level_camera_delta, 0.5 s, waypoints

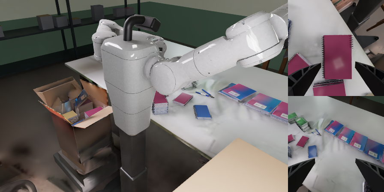R 546 330 874, 16 81 57, 96 0 -28, 89. L 89 651 1147, 3 98 -18, -99 0 -16, 88. Camera 779, 0 52 86, 100 0 0

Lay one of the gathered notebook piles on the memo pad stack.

R500500500500500500501 L501544487500500500501
